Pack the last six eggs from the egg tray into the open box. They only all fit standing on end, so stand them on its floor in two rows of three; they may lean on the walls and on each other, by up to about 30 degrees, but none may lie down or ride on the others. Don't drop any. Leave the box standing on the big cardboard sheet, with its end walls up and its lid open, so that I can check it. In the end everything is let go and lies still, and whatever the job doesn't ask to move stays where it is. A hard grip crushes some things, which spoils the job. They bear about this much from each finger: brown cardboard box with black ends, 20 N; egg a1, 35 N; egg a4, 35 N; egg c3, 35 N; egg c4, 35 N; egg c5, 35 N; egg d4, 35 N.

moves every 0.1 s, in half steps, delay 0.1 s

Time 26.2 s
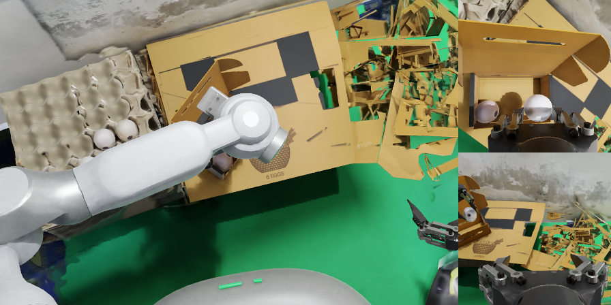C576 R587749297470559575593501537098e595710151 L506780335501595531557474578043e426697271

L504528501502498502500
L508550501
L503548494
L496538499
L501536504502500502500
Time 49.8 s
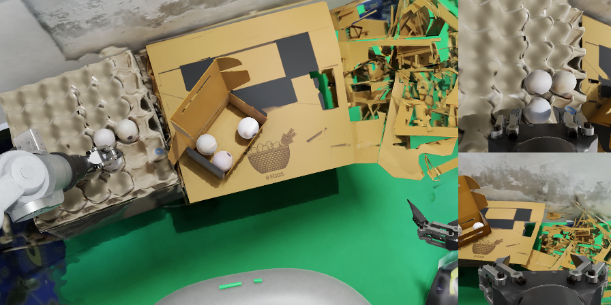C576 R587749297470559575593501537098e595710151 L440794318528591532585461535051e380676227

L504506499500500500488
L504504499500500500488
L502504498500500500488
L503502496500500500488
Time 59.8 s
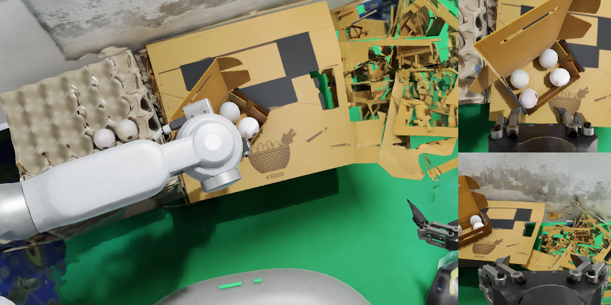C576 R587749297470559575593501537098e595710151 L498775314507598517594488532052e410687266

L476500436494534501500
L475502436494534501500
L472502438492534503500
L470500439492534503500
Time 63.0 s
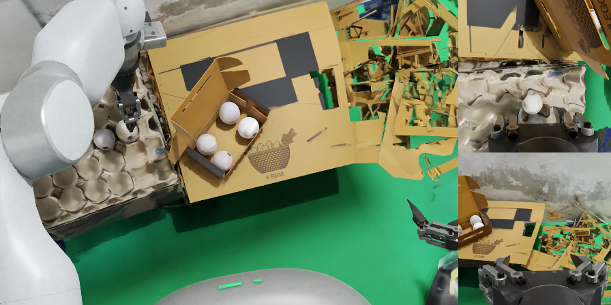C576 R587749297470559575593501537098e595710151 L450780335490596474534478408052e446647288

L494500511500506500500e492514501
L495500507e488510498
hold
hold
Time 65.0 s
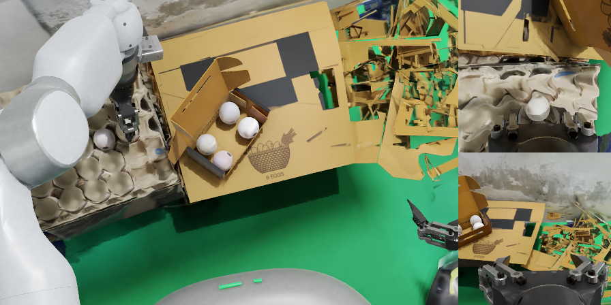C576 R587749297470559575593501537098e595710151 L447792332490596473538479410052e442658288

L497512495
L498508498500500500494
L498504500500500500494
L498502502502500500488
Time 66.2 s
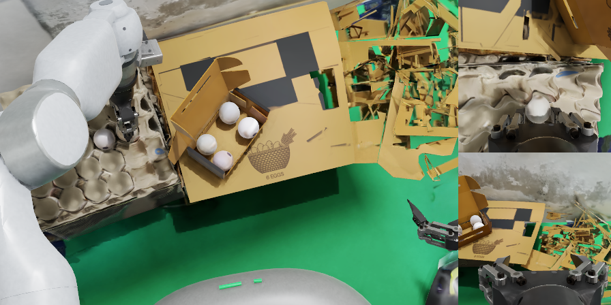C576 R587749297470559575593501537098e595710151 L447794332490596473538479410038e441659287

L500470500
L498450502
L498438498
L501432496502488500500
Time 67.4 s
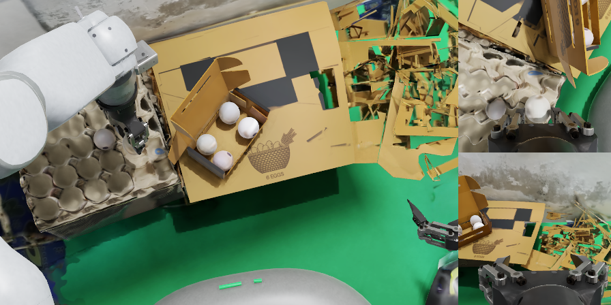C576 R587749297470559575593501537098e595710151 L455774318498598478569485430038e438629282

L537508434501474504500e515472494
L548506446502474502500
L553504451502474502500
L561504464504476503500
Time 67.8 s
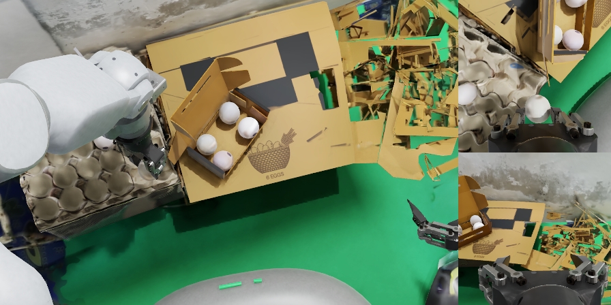C576 R587749297470559575593501537098e595710151 L463776306501598480584488446038e440624280

L567502469502476500500
L567502479502474500500e496506501
L566500487504474503500e484514502
L574502490504474501500
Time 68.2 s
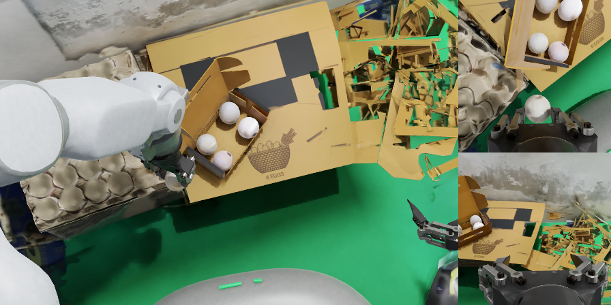C576 R587749297470559575593501537098e595710151 L476776302503599483593491464038e441624281

L574502492504476501500
L568502501504476501500e324682486
L578500509503470496500e327754466
L581498529503466496500e413720472
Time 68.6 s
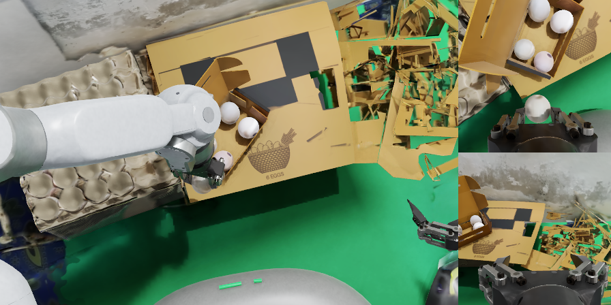C576 R587749297470559575593501537098e595710151 L489777301502599487598495480038e427642280

L573498544505464497500e480660481
L553502556505468497500
L534504563504472499500
L516506563504472501500e522550501
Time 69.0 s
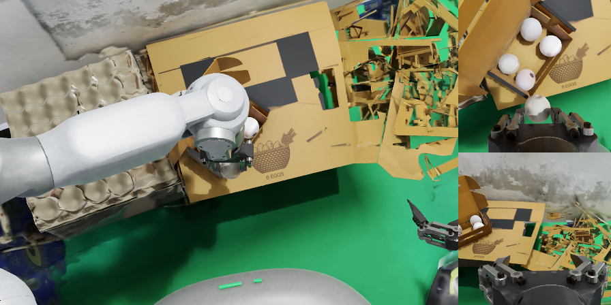C576 R587749297470559575593501537098e595710151 L501778310506599491600495503038e419672278

L505508553504476501500e515548496
L504506543502482500500
L503502525502490500500
L499502522502492500500e505530493
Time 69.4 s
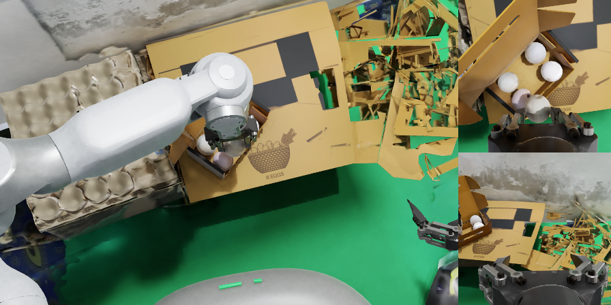C576 R587749297470559575593501537098e595710151 L502779321506600494598495518038e423680277

L497504522502492500500e505538491
L499504520500490500500
L500502518500492500500
L500502514500494500500
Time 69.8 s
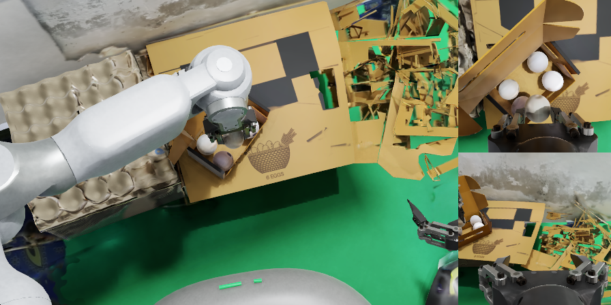C576 R587749297470559575593501537098e595710151 L502779325506600496597495524038e424684276

L498502512500494500500e503524492
L500502512500494500500e505528491
L503502510
L500500512502496500500
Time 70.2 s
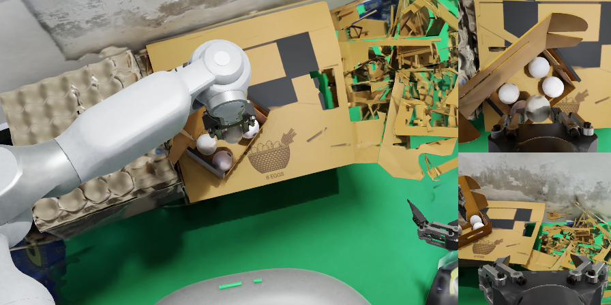C576 R587749297470559575593501537098e595710151 L501780327506600496596496528038e425687276

L499500506
hold
hold
hold
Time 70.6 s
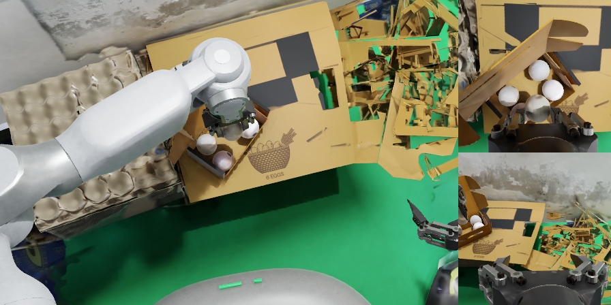C576 R587749297470559575593501537098e595710151 L501780328505600497596496529038e425687276

L501528496501500496500
L499550492
L493544489500500498500
L497534495e502534484
L500532498e508536487
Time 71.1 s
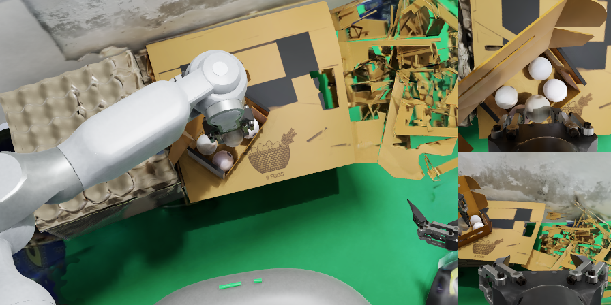C576 R587749297470559575593501537098e595710151 L501787327508600498596493528038e425691274

L505534495
L506526499
L502516500
L500514498
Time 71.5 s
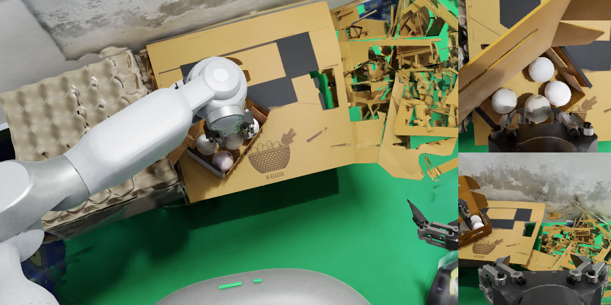C576 R587749297470559575593501537098e595710151 L502792327508600498595493529038e426695272

L500514498
L502516498
L500516498e507516493
L500514498e505516493
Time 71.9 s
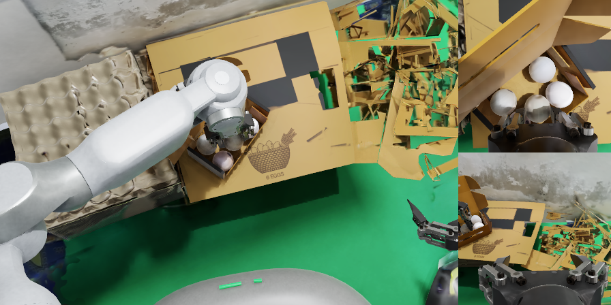C576 R587749297470559575593501537098e595710151 L502795327508600498596493528038e427697272

L503512496
L502506500500500500514
L502504500
hold
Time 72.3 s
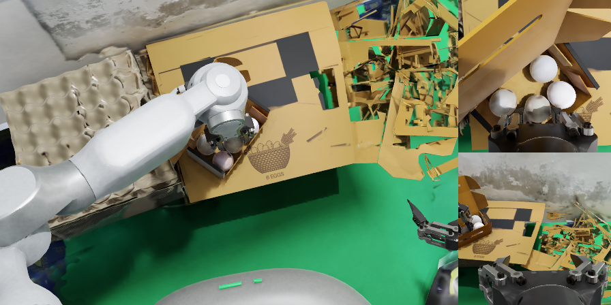C576 R587749297470559575593501537098e595710151 L502797326508600498596493529045e428699271

L502502500500500500493
L502502500500500500491
L500502500500500500493
hold
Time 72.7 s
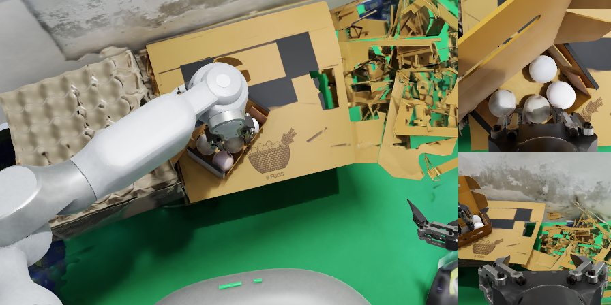C576 R587749297470559575593501537098e595710151 L502797326508600498596493529043e428699271

hold
hold
L500488500
L500476500
L504448499
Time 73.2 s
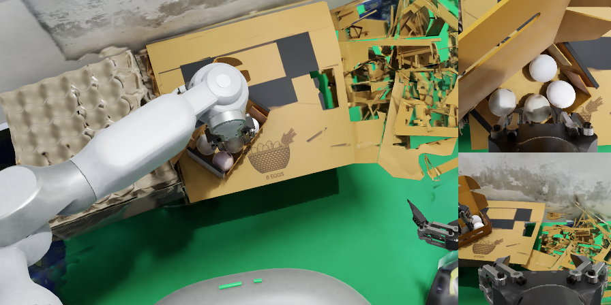C576 R587749297470559575593501537098e595710151 L502796326508600497596493529042e427698272

L504424499
L512418498505500505510
L515424492511500512510
L500444472512502514507
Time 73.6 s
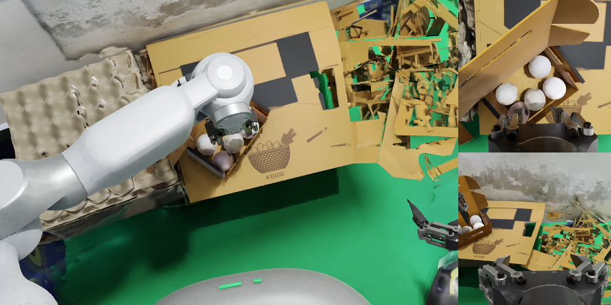C576 R587749297470559575593501537098e595710151 L503781325503600500595497531050e424693273

L478460457512504514500
L455482447510502516500
L451490449512502516500
L449496448512502514500e461462493
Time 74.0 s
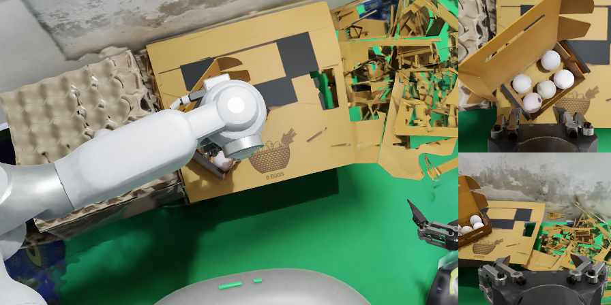C576 R587749297470559575593501537098e595710151 L496776318493599508595504530051e420690272

L447500448510502514500e462454497
L444500454510502516500
L446504454510502516500
L442504456510502516500
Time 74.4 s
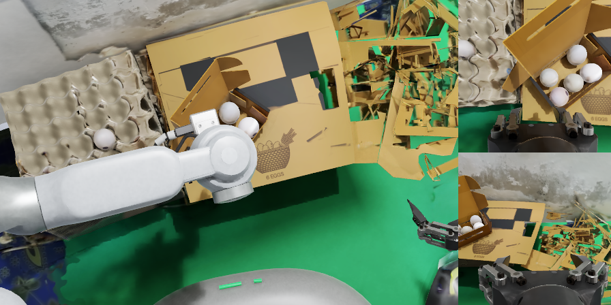C576 R587749297470559575593501537098e595710151 L485776309483597517594511531051e413684270

L439504457510500516500e478462499
L436504467510500516500e481452503
L432502481512502516500
L428504492512500516500
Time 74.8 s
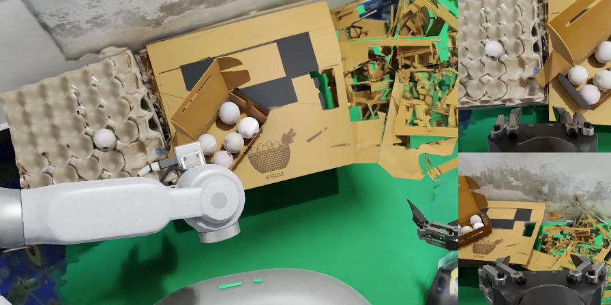C576 R587749297470559575593501537098e595710151 L472777302472593525593519532051e408679268

L429502502510500516500
L436500524505500509500e484452500
L442500536e482442500
L440496554
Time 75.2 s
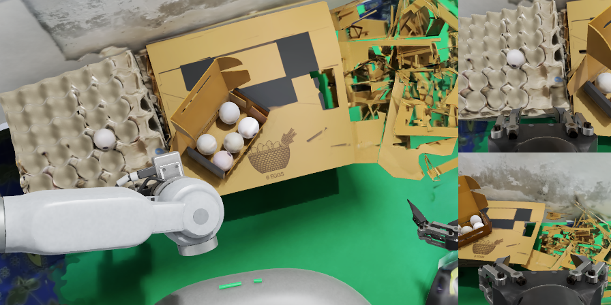C576 R587749297470559575593501537098e595710151 L459778305466589530591524533051e404674266

L442500553
L449504547
L458504543e496472499
L465504532e501472504
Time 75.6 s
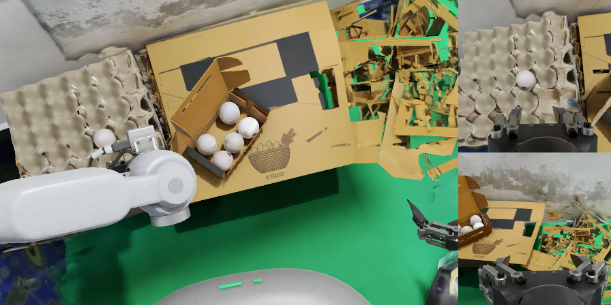C576 R587749297470559575593501537098e595710151 L448779315465589530591524533051e400668264

L477500521
L484504514
L484506516
L482504516
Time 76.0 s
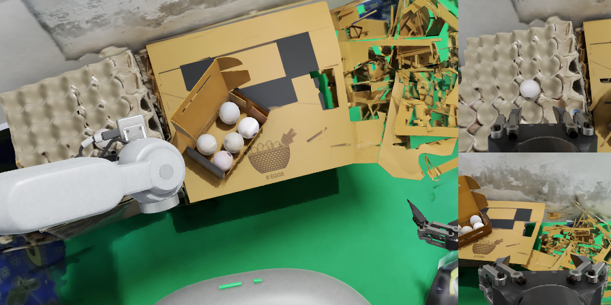C576 R587749297470559575593501537098e595710151 L445779319465589530591525533051e400665265

L482504512e505482507
L486504510e507480509
L488500511
L491502509
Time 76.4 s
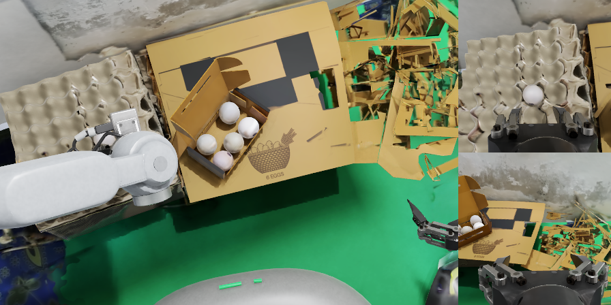C576 R587749297470559575593501537098e595710151 L442780322465589530591525534051e401663265

L491502509
L489502509
L493500505
L496500501
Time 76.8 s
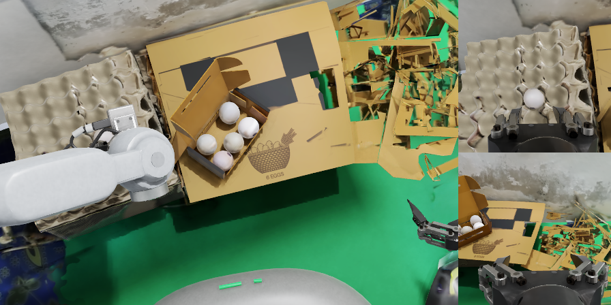C576 R587749297470559575593501537098e595710151 L441781323465589530591525533051e401663265

hold
hold
L487520508494498497500
L480536515489496494500
L475534519491494495500
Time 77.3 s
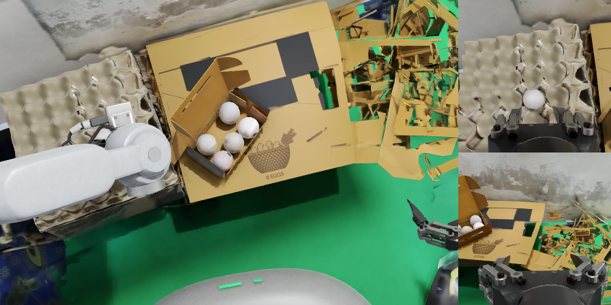C576 R587749297470559575593501537098e595710151 L440784324466590527591524533051e401664265

L484528516
L488524511
L493522505
L493518505
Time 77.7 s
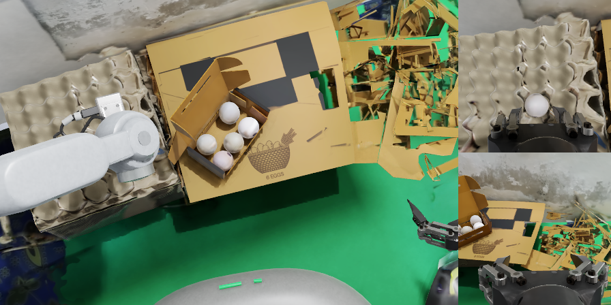C576 R587749297470559575593501537098e595710151 L437789327468591524591523535051e401666265

L495516503
L498510502
L498508500e497512495
L498510502e497514495
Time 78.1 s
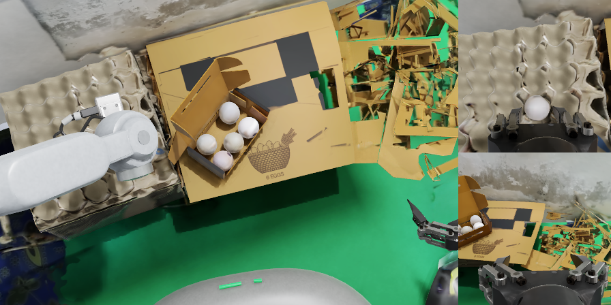C576 R587749297470559575593501537098e595710151 L436792328467591524591523534051e402668266

L496512501
L494508503
L498506502500500500494
L500504500500502500494
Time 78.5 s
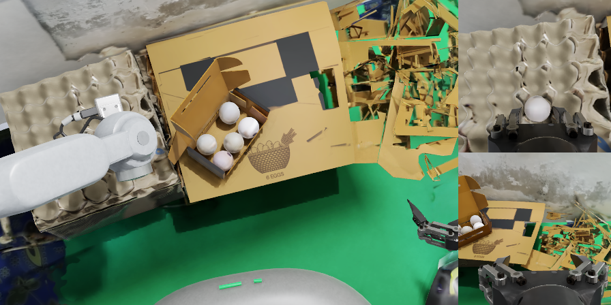C576 R587749297470559575593501537098e595710151 L435794328467591524591524534050e402670265

L500502500498502500488
L500500498498500500488
L500500500500498500488
L500500500500500500488
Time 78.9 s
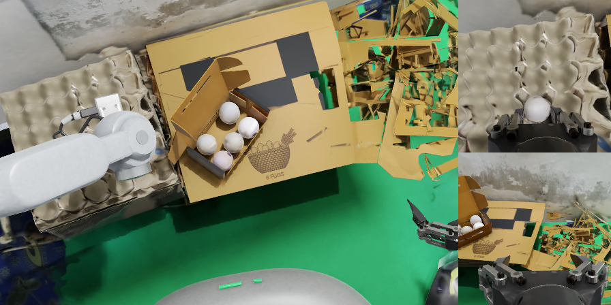C576 R587749297470559575593501537098e595710151 L435794328468592524591523534041e402670265

L500500500500500500494
L500484500500500500494
L500470500500500500494
L502448502500500500504
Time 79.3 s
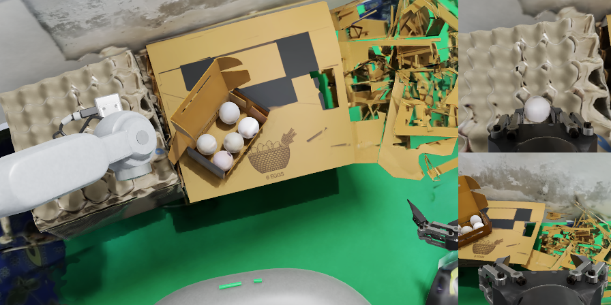C576 R587749297470559575593501537098e595710151 L435793328467592524591524534041e401669265

L502436502
L504430503
L504432501e478480481
L521446483e487490488
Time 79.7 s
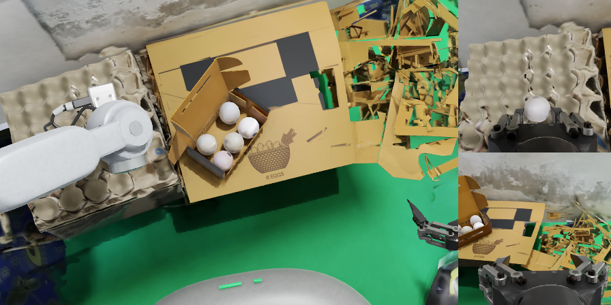C576 R587749297470559575593501537098e595710151 L435780328467591523591524534041e399663263

L537462467500500500500
L549484452
L553494453500502502500
L552502449
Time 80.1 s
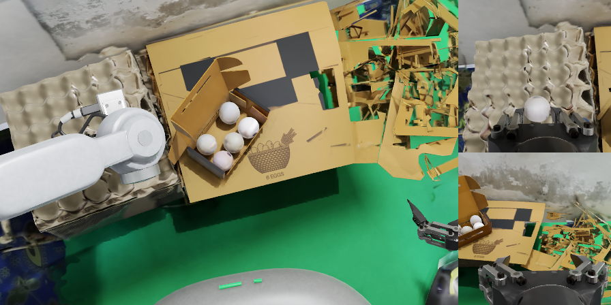C576 R587749297470559575593501537098e595710151 L441774321466591523590525535041e398662262

L552506447
L551508451
L555508455498500502500e538498533
L558508460e547494543
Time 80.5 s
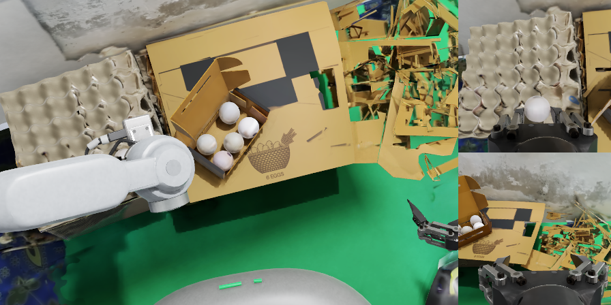C576 R587749297470559575593501537098e595710151 L451775311465591523590526535041e402664266

L559504468
L560504474
L566504479498500502500
L568502489e569500544
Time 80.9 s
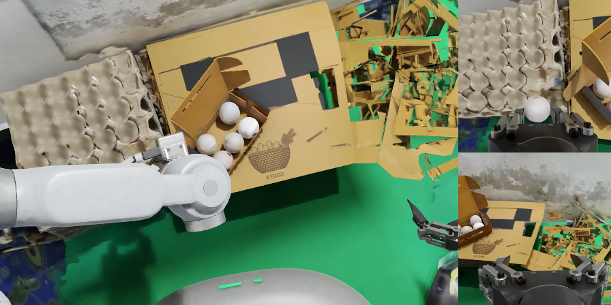C576 R587749297470559575593501537098e595710151 L464776305464591522590527534041e412665274

L569502499e571496542
L563500509500500502500
L561500510
L564500519500500502500
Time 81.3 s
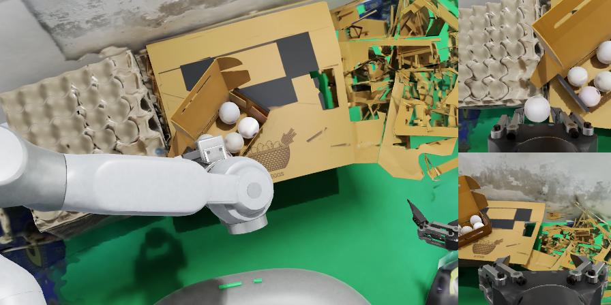C576 R587749297470559575593501537098e595710151 L479776304463591521590529534041e427666282

L561502525
L555502538
L546504547500498502500
L535504557
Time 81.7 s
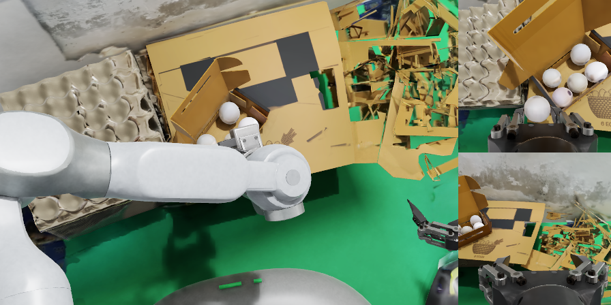C576 R587749297470559575593501537098e595710151 L490777310462590521590530533041e437668286

L525504564
L512504562500496502500e520530499
L507504553e514532498
L504506541
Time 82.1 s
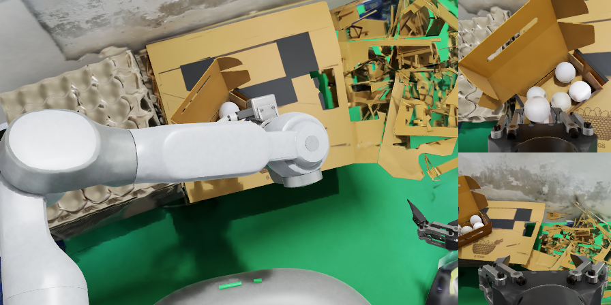C576 R587749297470559575593501537098e595710151 L494778322461590520589531534041e444672287

L502502527
L501502520
L501504520
L499502520
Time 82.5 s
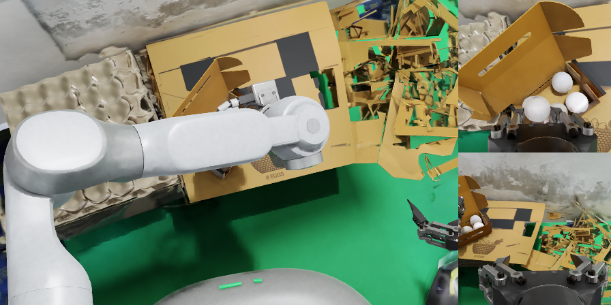C576 R587749297470559575593501537098e595710151 L494778327460590520588532535041e446674287

L500502516e503516496
L502502514e503518496
L501502510
L496500512500500502500
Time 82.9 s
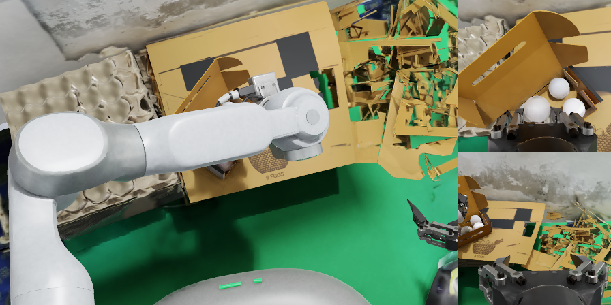C576 R587749297470559575593501537098e595710151 L495779330461590520589531534041e446675286

L498500512
L500502512
L499502506
hold
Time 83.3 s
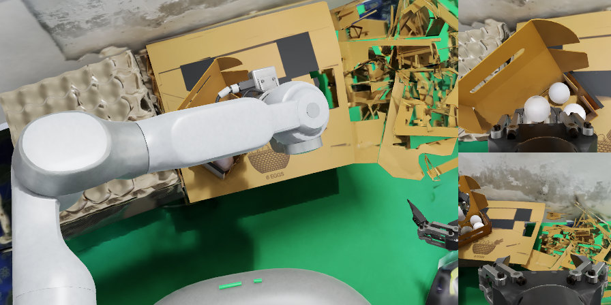C576 R587749297470559575593501537098e595710151 L494779333460589520588532535041e447676287

hold
hold
L495526505498510500500
L488548511496520501500
L483540506495514503500
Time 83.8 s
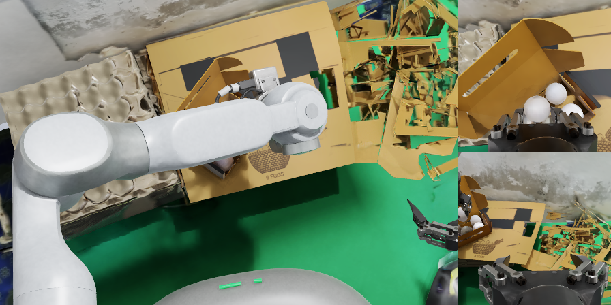C576 R587749297470559575593501537098e595710151 L495782334461590521590532529041e447677286

L487532504
L497532506e503530492
L498534500e503532490
L500526498
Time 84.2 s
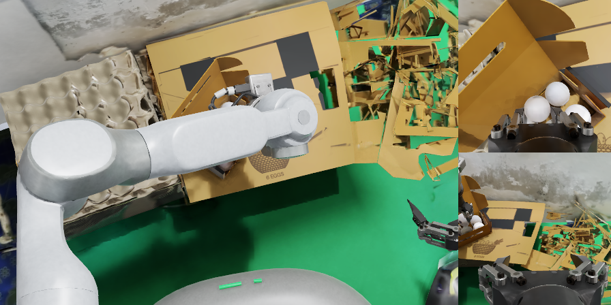C576 R587749297470559575593501537098e595710151 L493790334461589522591534525041e447681285

L500512502
L500510502
L502514500
L500514500
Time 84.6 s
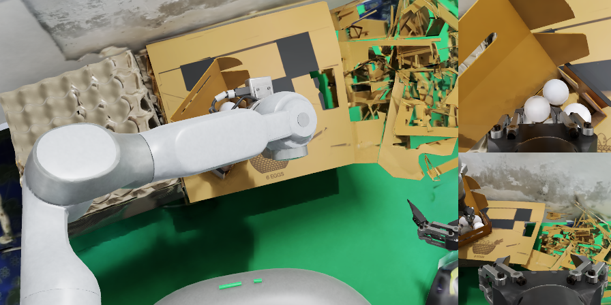C576 R587749297470559575593501537098e595710151 L493793334461590522591533525041e448684285

L498512502
L498512502
L498512502
L500508500500500500514
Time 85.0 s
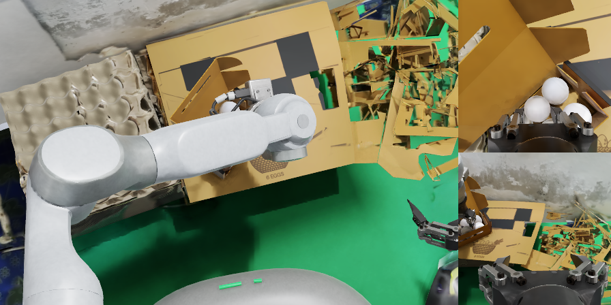C576 R587749297470559575593501537098e595710151 L493795335461590521591533525041e449685284

L500504500
hold
L500502500500500500493
L500502498500500500491
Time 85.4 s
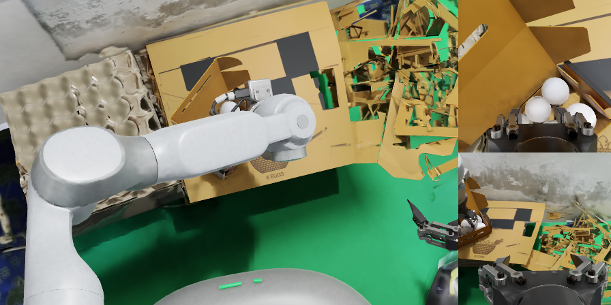C576 R587749297470559575593501537098e595710151 L493796335461590522591533525052e449685284

L500502498500500500494
hold
hold
hold
